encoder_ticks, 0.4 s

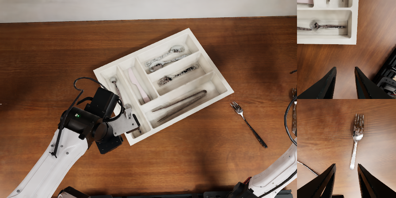R joints -39 126 108 -73 1 -31, 328 -518 94, -2 1 -100, -15 -99 0, 41. L joints -26 71 56 -64 6 38, 202 135 137, 8 -18 -98, -90 -44 0, 35. Camera 27 35 894, 37 -2 -93, -3 -100 0
1605,3481,3277,1216,2057,1700,41,1753,2858,2680,1323,2116,2485,35

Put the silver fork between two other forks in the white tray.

1579,3497,3316,1206,2055,1707,42,1753,2858,2680,1323,2116,2485,36
